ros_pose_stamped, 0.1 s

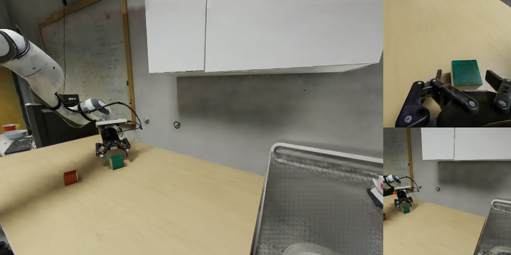R 578 32 38, -27 -71 -65, -93 36 -1, 88. Camera 197 -596 365, 84 48 -24, 50 -87 2
pose: {position: {x: 0.5782, y: 0.0317, z: 0.0381}, orientation: {x: 0.511, y: -0.751, z: 0.239, w: 0.344}}
gripper: {position: 0.0884}

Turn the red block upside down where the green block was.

pose: {position: {x: 0.5615, y: 0.0360, z: 0.0961}, orientation: {x: 0.512, y: -0.748, z: 0.237, w: 0.349}}
